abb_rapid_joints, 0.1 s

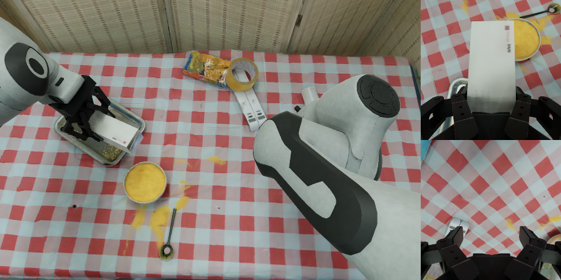R joints 5 -3 0 -142 23 146 75, 498 -180 183, 13 23 -96, -74 67 6, 80. L joints -4 21 14 -112 -29 114 94, 556 257 151, -17 -40 -90, -92 40 0, 51. Camera 236 -36 864, 38 2 -93, 2 -100 -1
T_ROB_R: MoveAbsJ [5.3,-2.7,-0.1,-142.0,22.9,146.1,74.6], vmax, fine, tool0;
T_ROB_R: g_MoveTo 79.8;
T_ROB_L: MoveAbsJ [-4.5,21.0,14.0,-111.5,-28.9,114.2,93.9], vmax, fine, tool0;
T_ROB_L: g_MoveTo 51.4;

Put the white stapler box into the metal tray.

T_ROB_R: MoveAbsJ [2.6,4.9,-2.5,-133.7,14.3,143.0,87.5], vmax, fine, tool0;
T_ROB_R: g_MoveTo 80.3;
T_ROB_L: MoveAbsJ [0.1,30.9,14.2,-96.1,-27.2,106.0,98.2], vmax, fine, tool0;
T_ROB_L: g_MoveTo 12.0;
